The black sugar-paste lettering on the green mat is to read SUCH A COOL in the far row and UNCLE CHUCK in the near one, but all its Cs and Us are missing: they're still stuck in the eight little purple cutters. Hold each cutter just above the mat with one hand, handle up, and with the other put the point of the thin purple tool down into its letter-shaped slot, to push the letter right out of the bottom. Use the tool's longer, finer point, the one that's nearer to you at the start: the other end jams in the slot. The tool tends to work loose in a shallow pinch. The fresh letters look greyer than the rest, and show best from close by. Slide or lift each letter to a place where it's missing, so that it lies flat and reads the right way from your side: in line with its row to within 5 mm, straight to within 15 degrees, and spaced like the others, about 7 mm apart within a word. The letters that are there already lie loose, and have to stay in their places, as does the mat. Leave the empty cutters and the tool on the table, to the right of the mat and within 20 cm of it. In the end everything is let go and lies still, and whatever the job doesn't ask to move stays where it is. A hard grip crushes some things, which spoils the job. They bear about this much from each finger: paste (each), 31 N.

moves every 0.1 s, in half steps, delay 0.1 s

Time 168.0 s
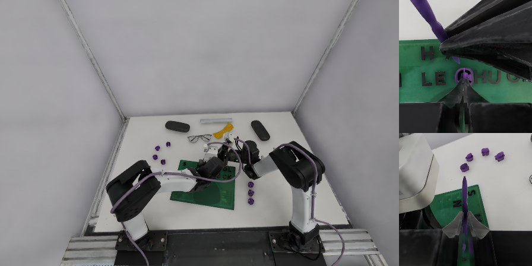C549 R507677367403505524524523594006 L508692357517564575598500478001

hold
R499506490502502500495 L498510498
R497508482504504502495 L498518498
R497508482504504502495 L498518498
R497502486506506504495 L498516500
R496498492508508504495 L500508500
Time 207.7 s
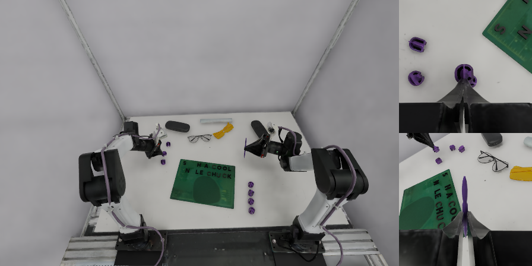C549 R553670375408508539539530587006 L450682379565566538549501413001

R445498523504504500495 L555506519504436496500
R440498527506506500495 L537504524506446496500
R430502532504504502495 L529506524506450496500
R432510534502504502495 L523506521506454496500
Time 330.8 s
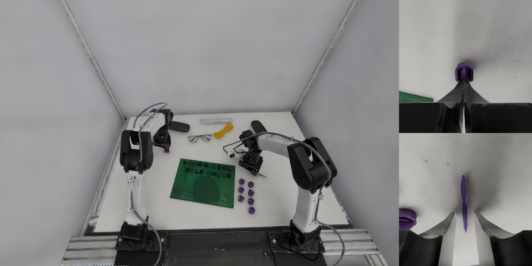C549 R569703359504600500549498587026 L450695392471595497485499599001

hold
R500500500
hold
R500500500500500500474 L502502498500500500532
R500500500500500500474 L502502498500500500532
R500500500500500500484 L500500500500498500527
R500500500500500500495 L500498500
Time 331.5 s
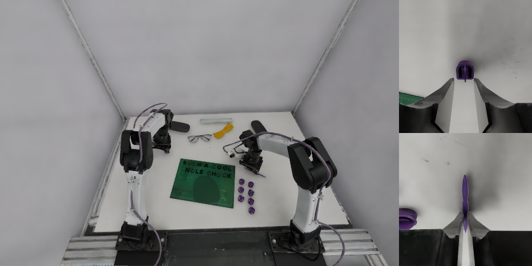C549 R569703359504600500549498587006 L450695392470595496485499599030

R500500500500500500495
R500500500500500500495
hold
R502478492496500498495 L502484502505500482500
R505456484492500498495 L504468502508500466500
R496434496498500502495 L508454502511502450500
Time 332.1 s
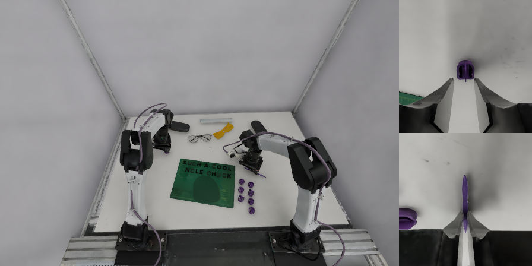C549 R569702358504600500549499587006 L450696392473596496484500599031

R485418515506498508495 L504432508515502443500
R476422531515500519495 L509436513512552455500
R472436533518500529495 L516452509506602470500
R473452527520502539495 L522472505503646486500
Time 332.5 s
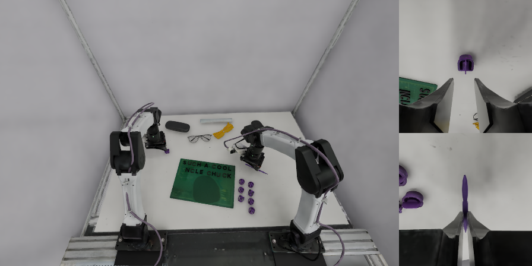C549 R568693360500600503549497587006 L447690391494600498488501599031

R470460528524502545495 L522478509502668492500
R468468528527502550495 L514494499498678498500
R466472528529500552495 L513502487494682502500
R462472532531500554495 L513502485494684504500
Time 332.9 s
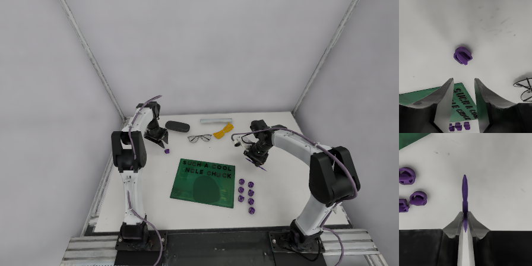C549 R567687362482597514553497585006 L447687394498600504555498583031

R460468538533498554495 L511498489496686504500
R458464542535498556495 L508494494496686502500
R458462544535498556495 L504494498498686502500
R456462536533498558495 L502496500498686502500
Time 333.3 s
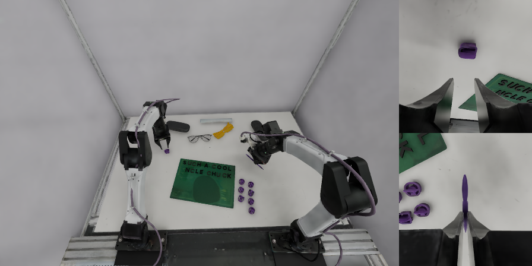C549 R565684364462588527556498583006 L448688393498600502599501515031

R456462528529496558495 L502498504498684502500
R454458530523496559495 L504498504498684502500
R456452534519494561495 L506496504498684502500
R458448540517492563495 L515486517513644487516
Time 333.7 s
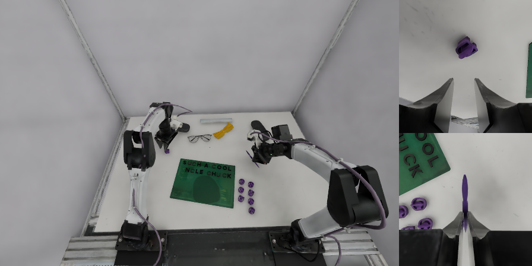C549 R562681366443574537557502582006 L448690392498600497578500437031

R460450536515490563495 L526472535528602469516
R462454532513490565495 L528464542535562454512
R462458530511488563495 L526464537533542448500
R464458530511486563495 L518470529531530446500
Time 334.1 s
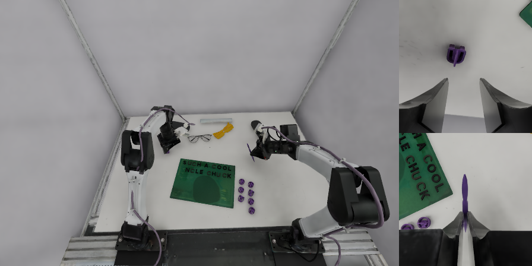C549 R560675371427553543555510583006 L450691392508600499539496408045

R466454530513486563495 L517474525527524443500
R469458524511486561495 L523474521527522443500
R473464519509486557495 L529470524529522441500
R477480511503486548495 L529468520529522441500
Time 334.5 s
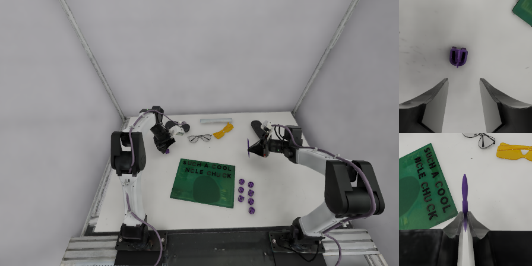C549 R557671375415530543550521584006 L448691392530595504532494405045

R482494505500488538495 L529464518529522441500
R486494501501490526495 L527462519529522441500
R490492499501492516495 L527460517529522441500
R492490502503492510495 L525462515531520442500
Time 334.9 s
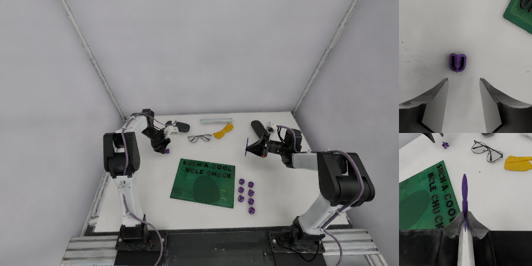C549 R555671376410516541544530585006 L448691392551586508525494403045

R494496500502494506495 L521464515529520443500
R496504500500494504495 L517474517529516451500
R496508500 L515480523528512459500
R498510500 L517500517520510469500
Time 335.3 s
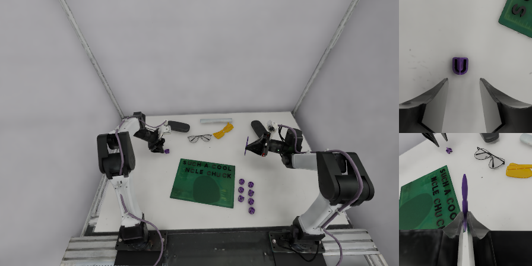C549 R554669376409513540542529586006 L447690393567573512520498402045

R498506500 L521514511513508477500
R500500502 L520520509511508483500
R500496502 L518524505507506484500
L518522503505506486500
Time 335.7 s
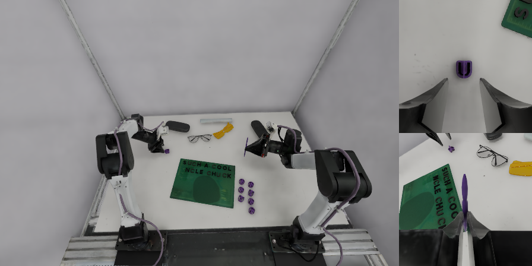C549 R554670375408512538540531586006 L447692394571569514518501402045

R502498504 L516520505505504486500
R502498504 L516518503503504486500
L516520501503504486500
L516516501503504486500
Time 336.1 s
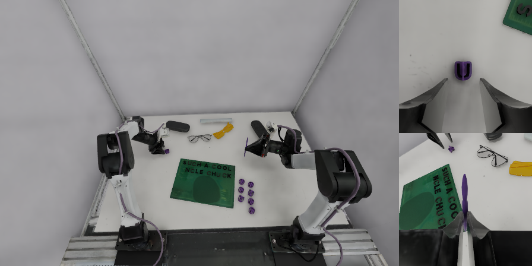C549 R554670376408512538540531586006 L447694393572568513517501402045

L516512501503504486500
L516506503503504486500
L516502503505504486500
L516500503505504488500
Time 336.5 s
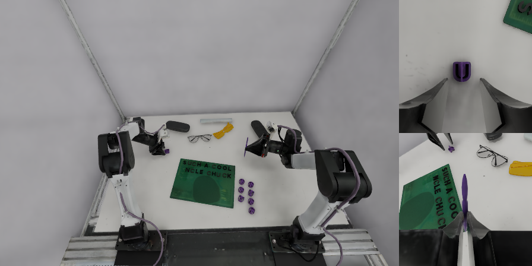C549 R554670376408512538540531586006 L448696393572568513517500402045

L514500503505504488500
L514500503503502488500
L510500501501502490500
L506500500
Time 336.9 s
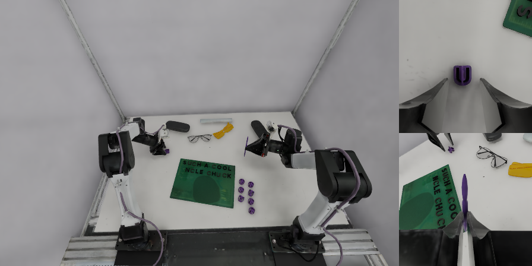C549 R554670376408512538540530587006 L449696393575565513516501401045

hold
hold
L498496500
hold
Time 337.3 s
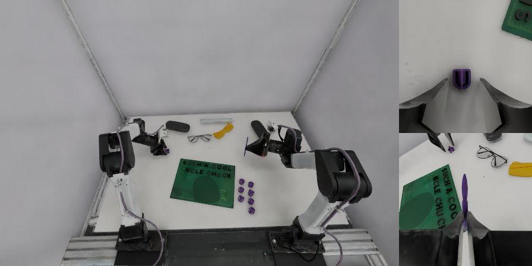C549 R554670376408512538540531586006 L450697393576563513516501401045

hold
hold
hold
L498498502
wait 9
L494496504502498502500
L492496506
L492496506
L494496506
L496496504
L496494504
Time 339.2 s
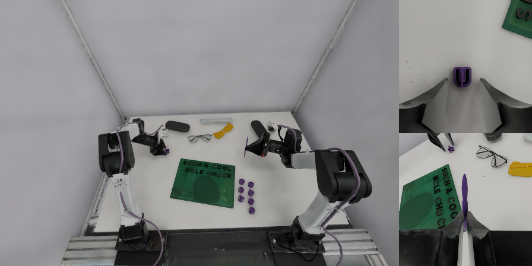C549 R554670376408512538540530586006 L449697394576563513516501401045

L496496504
L498496504
L498496504
L498496504
L498494504
L498494504
L498494504
L500496502
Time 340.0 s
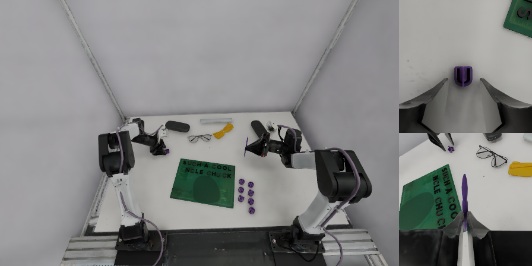C549 R554670376408512538540530586006 L449697394576564513516501401045

hold
hold
hold
L500498498500500502460
L500498498500500502460
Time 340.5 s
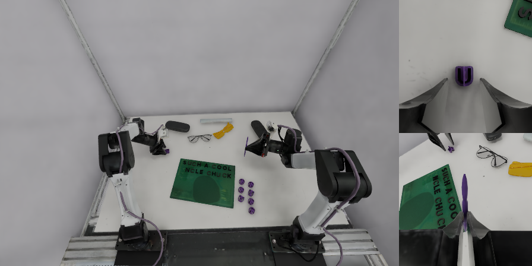C549 R554670376408512538540530586006 L449696394576564513516501401040

L500498498500500502466
hold
hold
hold
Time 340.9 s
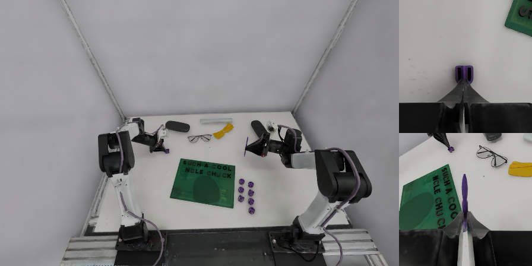C549 R554670376408512538540530586006 L448696394575564514517501401001

hold
L504482492496500498500
L505462484492500498500
L500440504498496498500
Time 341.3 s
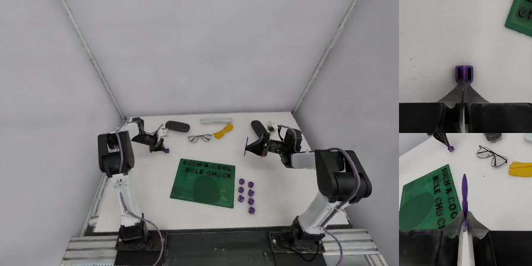C549 R554670376408512538540530586006 L448695394575565514517501401001

L497422528506490500500
L496438530508492500500
L505458514504482500500
L512478501502472498500
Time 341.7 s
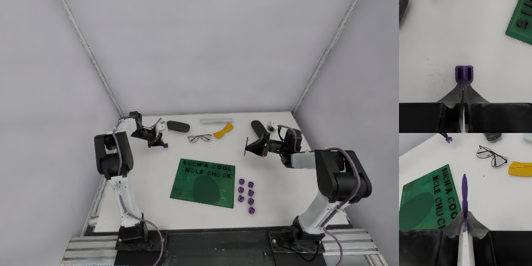C549 R554670376408512538540530586006 L448685397574564518520505402001

L523492481498460498500
L532498472498452496500
R472498508502504500495 L539502476500448496500
R443496519506506500495 L541504482502446496500
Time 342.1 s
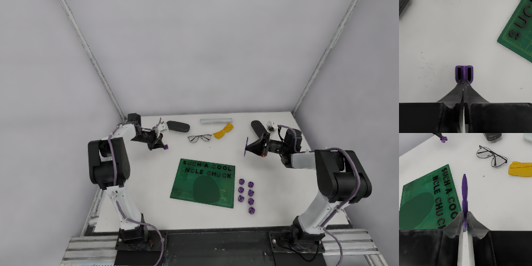C549 R554670376408512538540530586006 L450683390570565530538502407001

R417496518506504502495 L532506492502448498500
R399496513504500502495 L526508497504450498500
R405494513504500504495 L520508501504454498500
R409490515506500504495 L518510497504456498500
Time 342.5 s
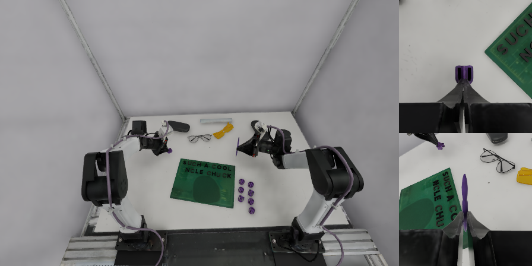C549 R542672377408513537539529587006 L455682384562565544558501418001

R409490515506500504495 L520510495504458498500
R409492513506500502495 L520508493504458498500
R407490513506500502495 L521508491504458498500
R407490513506500504495 L519508491504458498500
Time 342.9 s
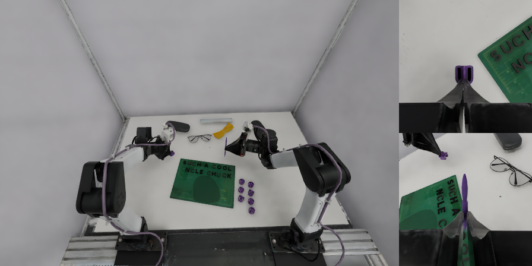C549 R528672378407512534536528589006 L459683380553565554572500430001

R407492511504500504495 L517510491504458500500
R407494511504500504495 L517510491504458500500
R405492509504500504495 L515510489504456500500
R407490509506498504495 L513510489504456500500
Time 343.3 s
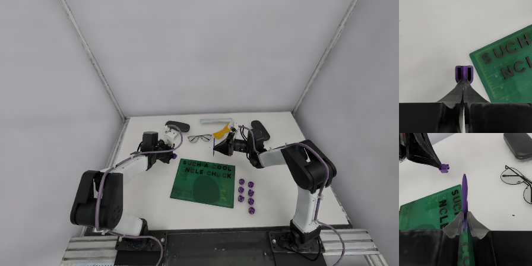C549 R513673379406511532533527590006 L462683375543565562582500443001

R407492509 L513510489504456500500
R407494509504498504495 L511510489504456500500
R407496507 L511510487504456500500
R406496505502498502495 L515510485506458500500
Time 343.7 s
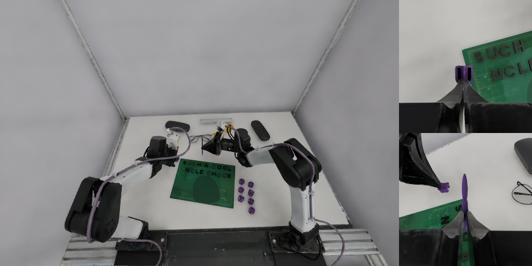C549 R499673380405509529530524592006 L466684371532566568591500458001

R406496503500498502495 L519508485508460498500
R406496503502496502495 L519506487508462498500
R412496501502496504495 L522506491510468499500
R422498498504498504495 L522506497510474499500
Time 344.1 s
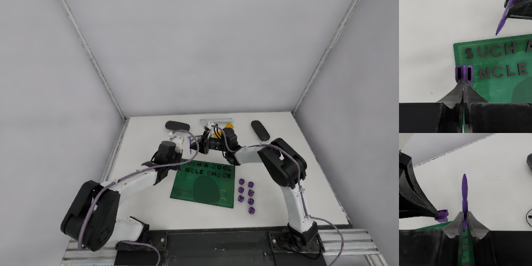C549 R484672381404507526527521594006 L471684366522565572596499471001

R438500495 L520510499510480499500
R461506488 L508524504508484498500
R477510483 L498534508506488500500
R489514481500500502495 L496542508504492502500
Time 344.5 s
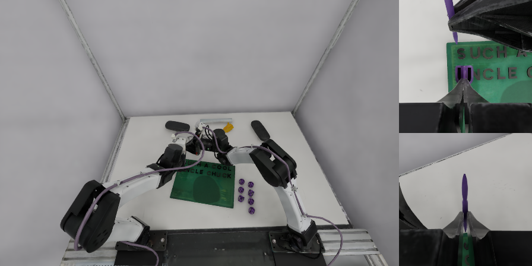C549 R476673381403506524525520595006 L474683365518563575598499478001

R493514484 L496540508504494502500
R495516482 L498538506504496504500
R495518478498500502495 L496534504504496504500
R495520476 L496534504502496504500
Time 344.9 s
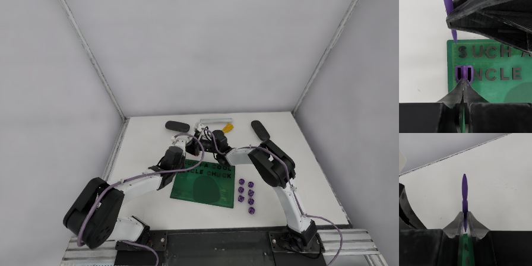C549 R475674380403506525525520595006 L474687365517563576598499479001

R495524474 L496538502500496504500
R495524474496500500495 L496540502500496506500
R497522476 L496536502
R499516480 L496530502
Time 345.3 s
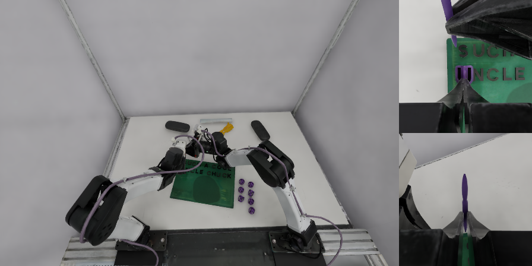C549 R474676379403506524525520595006 L473689364516564575598499480001

R499512482 L498522504
R499510484 L498520504
R499510484 L498520504
R499510484 L498518502
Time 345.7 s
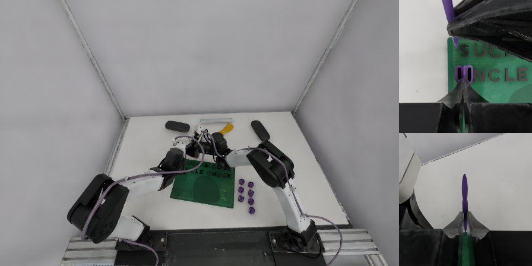C549 R474676378403507524525520595006 L473691364515564575598500480001

R499508486 L500510502
R496502492 L502500504
R498498498 L502496504
hold
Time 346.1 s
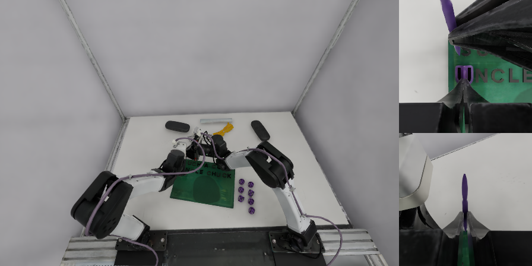C549 R474678376403507524525521594006 L473692365514564576598501481001

hold
hold
L500502496
L500502498
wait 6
R499506488 L498508498
R495510480502498500495 L498512498
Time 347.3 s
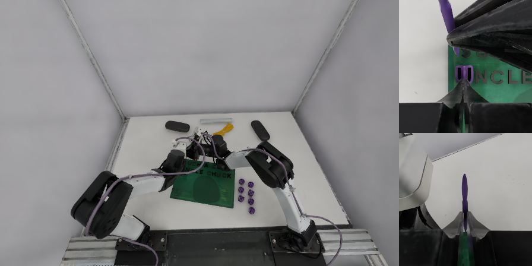C549 R474677376403506525525521594006 L473692365514563576598501481001

R495510478 L498512498
R491500479504498504495 L500512498
R491494483506500504495 L500508500
R493496486506500504495 L502506504
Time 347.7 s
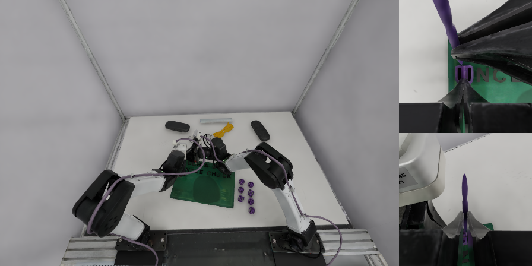C549 R474680373403507523525522594006 L473694364513565575598502481001

R491498483506500504495 L502504504
R493500490504500504495 L504500506504502496500
R494504494 L504498506504502496500
L504494508504502494500
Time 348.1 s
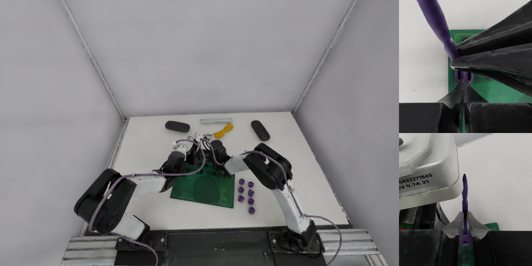C549 R473681371403507523524522595006 L472696363513566574598502481001

L504496506504502496500
R498492500 L504496506
R498488500 L502496506
R498490500 L502496506
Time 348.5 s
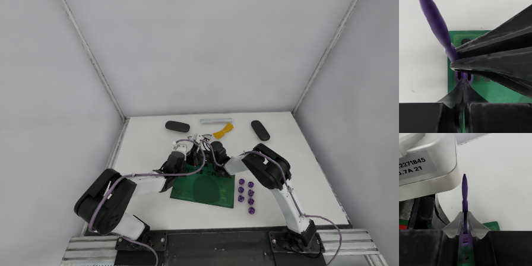C549 R473683371403506524524521595006 L473696364513565575598502481001

R498494500 L502498504
R498496500
hold
hold
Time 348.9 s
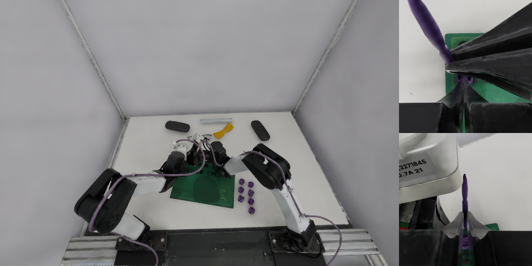C549 R473682371403505524524521595006 L473695364515564576598500480001

hold
R500504500498500498495
R500510500
R500512500
R500518500
R500524500496500496495
R500522500
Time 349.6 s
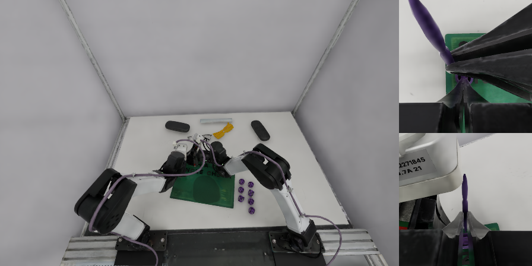C549 R473683371403506524524521595006 L473695364515564576598501480001

R500522500
R500522500
R500520500
R500520500
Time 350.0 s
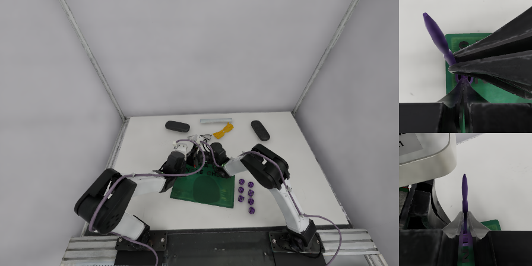C549 R473685370403507524525522594006 L473695364515564576598501480001

R500518500
R500512500
R500516500500500498495
R502520498498500496495
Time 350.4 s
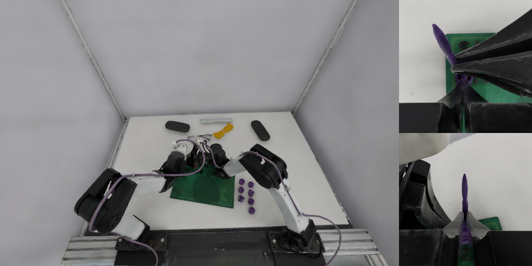C549 R473687370403507524525522594006 L473695364515564576598501480001

R502522498496500496495
R504528496494500494495
R504532496492500492495
R506534494492500492495
R506540494493500490495
R508546492491500489495
R508548492491500487495
R510552493489500487495
R511556491487500485495
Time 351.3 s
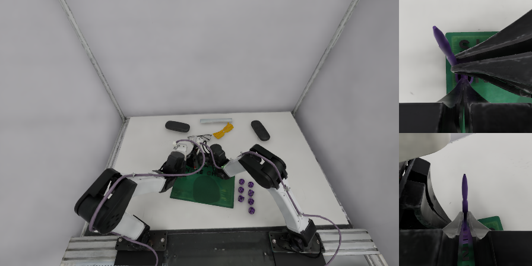C549 R473688370403507523524522594006 L473696364515564575598501480001

R513558491487500485495
R513564489485500483495
R515570489483500483495
R515572487483500481495
R515578487481500481495
R517584485481500479495
R517586483479500479495
R519590483479500477495 L502492504502498498500
R519596481477500475495 L502488508
R519598481477500475495 L502486508504498498500
R521604479475500473495 L502486508
R521610479473500473495 L502486508
R523612477474500471495 L502486508
R523614477474500471495 L502486508
R523618475472500470495 L502486508
R523620475472500468495 L502486508
R525624475472500468495 L502488508
R525624473470500468495 L504488508
R525628473470500466495 L504488508
R527632473468500466495 L504488508
R528634471468500464495 L504490508
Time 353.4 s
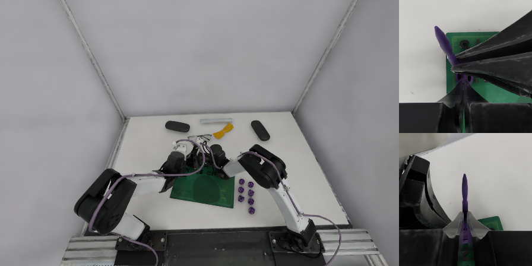C549 R473688370403507524524522594006 L473695364515564575598501480001

R528638471468500464495 L504490508
R530640472466500462495 L504492508
R530640472466500462495 L504492508
R530640470466500462495 L504492508
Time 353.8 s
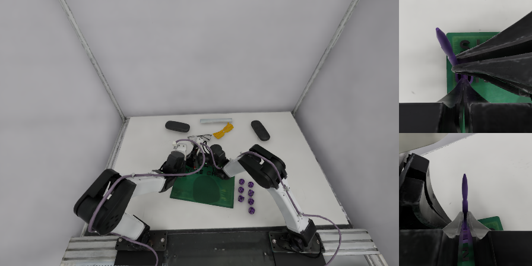C549 R473688370403506524524522594006 L473695364514564575598501480001

R530640472466500462495 L504492506
R530640470466500462495 L504492506
R530640470466500462495 L504494506
R530640470466500464495 L504494506
R530640470466500462495 L502504498
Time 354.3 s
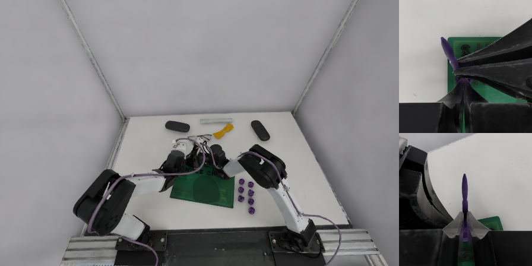C549 R473688370403506524525522594006 L473693365514562577598501481001

R530640470466500462495 L502508496
R530640468466500462495 L502508494
R530640470466500462495 L502508496
R530640468466500462495 L502508496
R530640468466500462495 L502508496
R530640468466500462495 L502508496
R500500500500500500495 L500500500500500500500
hold
R500506498
R500508498
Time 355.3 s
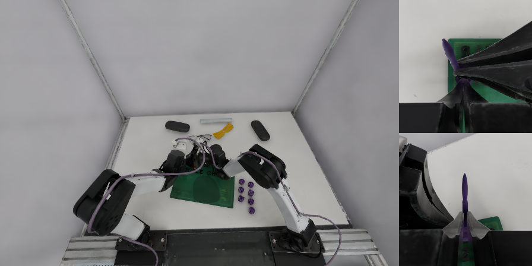C549 R473687370403506525525522594006 L473693366514562577598501482001

R500492498
R500474500
R502458504
R502444508
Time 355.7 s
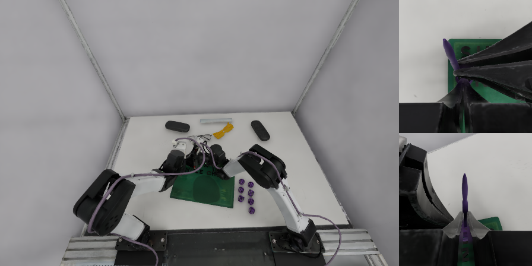C549 R473687371403506525526522594006 L473693366514562577598501482001

R501434510
R499434510 L496504496
R499422522504496502495 L494490500
R500408536506494506495 L494474502
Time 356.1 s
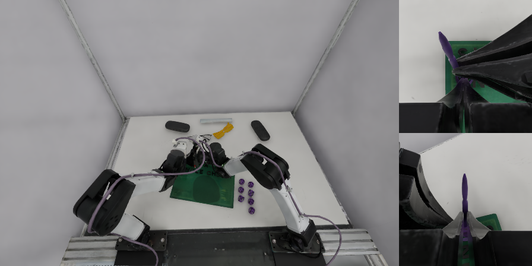C549 R474687371404511527529525592006 L474692366516561578598499481001

R498410534508494506495 L492474502
R500414530510494509495 L494480498
R501428522510498507495 L494494492494500504500
R499440516508498506495 L495506486492502504500
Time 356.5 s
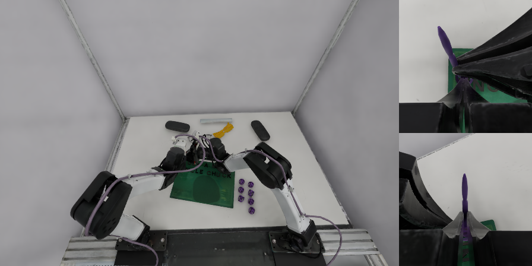C549 R473683373404511524526526593006 L474688368514559580598500483001

R499442518508500506495 L495508486492502504500
R499442518510500507495 L495508486492502504500
R501444518510500507495 L497508488492502504500
R501446516510500507495 L497510488492502504500
